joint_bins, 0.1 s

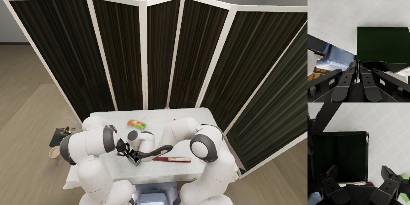R joints -15 28 64 -133 -50 134 -14, 346 124 95, 11 -9 -99, 80 -58 15, 85. L joints 20 13 -6 -141 -28 107 -65, 307 218 95, -50 -60 -62, 79 -61 -5, 4. Camera -107 33 1150, 70 0 -72, 2 -100 3

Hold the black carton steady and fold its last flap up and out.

131 131 124 129 124 129 131 255 128 128 128 128 128 128 128 1
